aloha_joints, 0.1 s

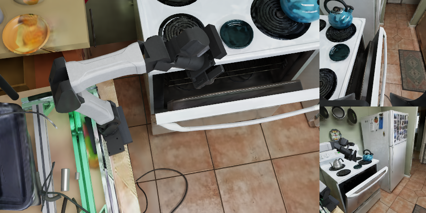R joints -1 72 73 -42 0 1, 337 -5 240, 75 -1 -66, -2 -100 -1, 73. Camera 53 -413 1173, 12 34 -93, 95 -32 0
[-0.012, 1.254, 1.271, -0.731, 0.003, 0.009, 0.99]

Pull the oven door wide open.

[-0.015, 1.251, 1.246, -0.695, -0.001, 0.012, 0.99]
